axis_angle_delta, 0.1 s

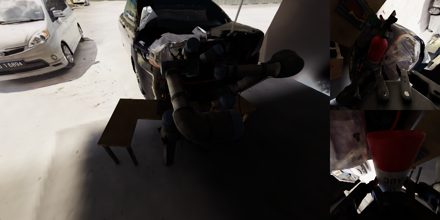R 358 -27 934, 49 56 -67, -79 -4 -61, 71. L 321 22 1048, 75 -25 -61, 64 45 62, 49. Camera -509 482 1448, 66 -24 -71, -35 -94 0

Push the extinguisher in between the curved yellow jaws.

right gripper: 3.1
left position: -0.6 0.8 -3.5; rotation: 0.66 -0.59 -0.46 15.2; gripper: 4.9
